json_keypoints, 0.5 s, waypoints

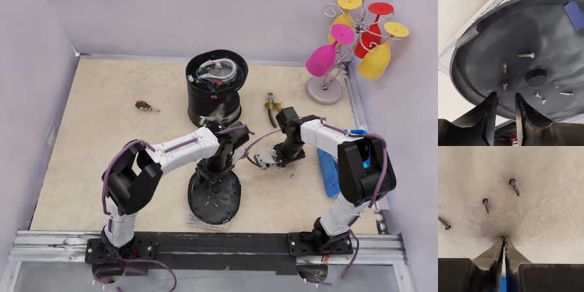R 290 -259 13, 1 0 -100, 94 34 1, 3. L 191 47 65, -2 1 -100, -77 -64 1, 19. Camera -146 61 956, 46 -6 -88, -4 -100 5
{"right": {"points": [288.9, -258.6, 132.6, 279.4, -262.8, 12.5, 301.5, -254.8, 12.8]}, "left": {"points": [192.4, 45.7, 185.2, 175.6, 34.3, 65.4, 205.5, 59.1, 65.1]}}

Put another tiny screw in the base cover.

{"right": {"points": [289.6, -257.2, 155.6, 280.2, -261.1, 35.6, 299.1, -254.5, 35.5]}, "left": {"points": [203.5, 77.1, 210.4, 187.6, 64.1, 90.5, 215.4, 92.3, 90.3]}}
